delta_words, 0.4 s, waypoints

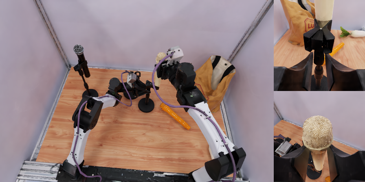R 126 592 550, -38 9 92, 92 1 38, 38. L 84 806 552, 99 -16 -1, -2 -2 -100, 25. Camera 1002, 2 83 56, 100 -2 0

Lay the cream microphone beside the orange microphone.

R right 5 up 26 near 4 tipaway 3 cw 1 tipleft 1 close 21 L down 74 near 7 tipnear 8 cw 2 tipleft 4 close 17
